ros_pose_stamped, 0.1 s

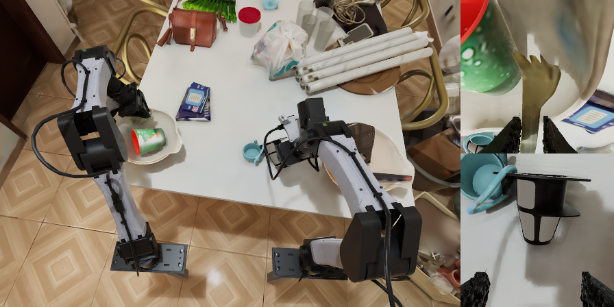R 293 -167 129, 29 15 -94, 42 -91 -1, 65. L 422 286 128, 7 -38 -92, 97 23 -2, 19. Camera -91 6 858, 46 0 -89, 4 -100 1
right_pose: {position: {x: 0.2933, y: -0.1671, z: 0.1286}, orientation: {x: -0.963, y: -0.213, z: -0.161, w: 0.041}}
right_gripper: {position: 0.0649}
left_pose: {position: {x: 0.4222, y: 0.2865, z: 0.1284}, orientation: {x: 0.606, y: 0.770, z: -0.129, w: 0.149}}
left_gripper: {position: 0.0187}

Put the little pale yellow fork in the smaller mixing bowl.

right_gripper: {position: 0.0655}
left_pose: {position: {x: 0.4258, y: 0.2857, z: 0.1191}, orientation: {x: 0.597, y: 0.775, z: -0.134, w: 0.158}}
left_gripper: {position: 0.0128}
